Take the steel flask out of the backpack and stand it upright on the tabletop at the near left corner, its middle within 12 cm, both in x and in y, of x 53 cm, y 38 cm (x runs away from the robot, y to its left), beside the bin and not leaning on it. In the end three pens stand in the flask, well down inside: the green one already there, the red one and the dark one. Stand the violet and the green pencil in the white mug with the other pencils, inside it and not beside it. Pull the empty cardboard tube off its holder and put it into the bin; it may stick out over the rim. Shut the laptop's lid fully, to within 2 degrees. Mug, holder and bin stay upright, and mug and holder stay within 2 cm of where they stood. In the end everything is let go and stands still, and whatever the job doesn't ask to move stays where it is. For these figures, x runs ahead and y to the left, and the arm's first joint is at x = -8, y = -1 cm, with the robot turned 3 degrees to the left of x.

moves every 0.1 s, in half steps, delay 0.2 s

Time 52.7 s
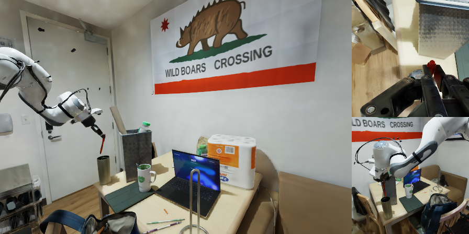C507 R375562491540583540567503426013e362475352

R516586501502508492490
R511580499504506493490
R506580495506506494490
R505580491506506494490
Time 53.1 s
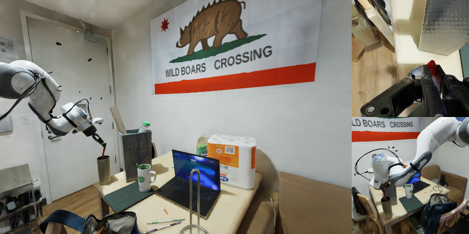C507 R375578492541583537567500426013e364480360

R505574489506504494490
R505566489506504494490
R507548490506504494490
R509536490506504494490
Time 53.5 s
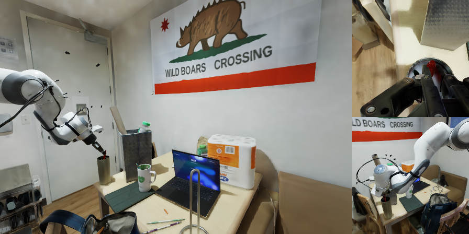C507 R373592492541583537567499426013e364484365

R511522491506504494490
R513512491506506494490
R513504493506506494490
R513498493506504494490
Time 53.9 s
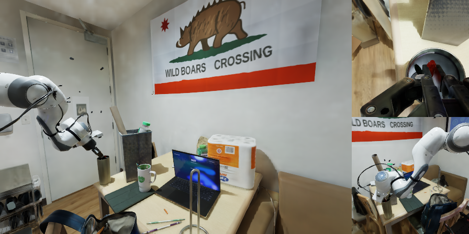C507 R373600491542583537567499426013e365487368

R512492495506504494490
R514488496506504494490
R514486496506504495514
R516486496506504495510
